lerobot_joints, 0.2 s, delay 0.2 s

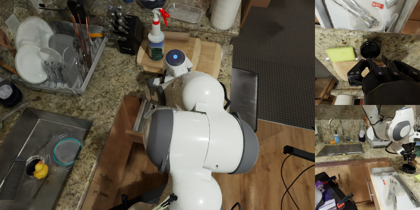R joints -53 22 25 -121 -22 161 20, 593 -298 228, 32 -15 -94, 53 85 5, 44. Camera 48 -5 1073, 47 -18 -87, -38 -92 -1
{"j1.pos": -53.1, "j2.pos": 22.1, "j3.pos": 25.3, "j4.pos": -121.4, "j5.pos": -22.0, "j6.pos": 161.4, "j7.pos": 19.7, "grip.pos": 50}

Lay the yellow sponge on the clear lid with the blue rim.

{"j1.pos": -47.6, "j2.pos": 23.6, "j3.pos": 16.7, "j4.pos": -112.2, "j5.pos": -16.4, "j6.pos": 147.5, "j7.pos": 47.1, "grip.pos": 67}
